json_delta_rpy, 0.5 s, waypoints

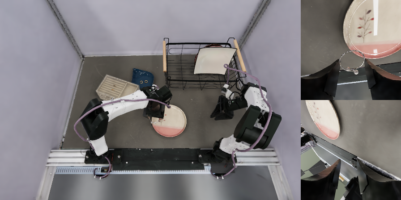R 189 -299 119, 10 61 -79, -14 -78 -62, 37. L 196 23 101, 21 -7 -97, -18 -98 3, 55. Camera -160 18 946, 48 3 -88, 0 -100 -3

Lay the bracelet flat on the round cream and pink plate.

{"right": {"position": {"x": -0.1, "y": 0.0, "z": -0.1}, "rotation": {"roll": 0.0, "pitch": 0.1, "yaw": 0.0}, "grip": 0.43}, "left": {"position": {"x": 14.4, "y": -69.8, "z": -34.9}, "rotation": {"roll": 1.5, "pitch": 0.1, "yaw": -2.9}, "grip": 0.43}}
